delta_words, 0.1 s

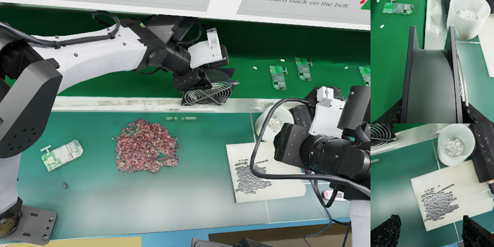R 303 484 173, 8 90 44, 98 1 -20, 57. L 168 588 363, 78 63 4, 9 -5 -99, 41. Camera 718, 18 91 37, 98 -19 0

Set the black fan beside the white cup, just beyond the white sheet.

R right 0 tipaway 0 close 1 L right 24 down 2 near 12 tipaway 2 ccw 1 tipleft 1 close 41
